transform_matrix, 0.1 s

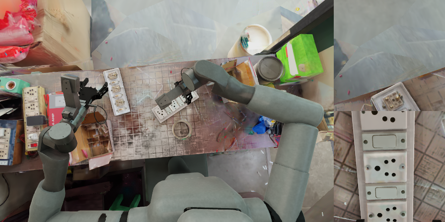R 419 -14 93, -4 10 -99, 88 47 1, 70. L 467 330 195, 78 -23 -58, -28 -96 0, 70. Camera 266 72 927, 10 -2 -100, -7 -100 1
right matrix: -0.465 0.884 -0.043 0.419 0.878 0.467 0.104 -0.014 0.112 0.011 -0.994 0.093; gripper: 0.070
left matrix: 0.555 -0.282 0.782 0.467 -0.165 -0.959 -0.229 0.330 0.815 -0.002 -0.579 0.195; gripper: 0.070

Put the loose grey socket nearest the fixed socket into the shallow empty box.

right matrix: -0.480 0.877 -0.041 0.417 0.872 0.481 0.090 -0.008 0.098 0.007 -0.995 0.088
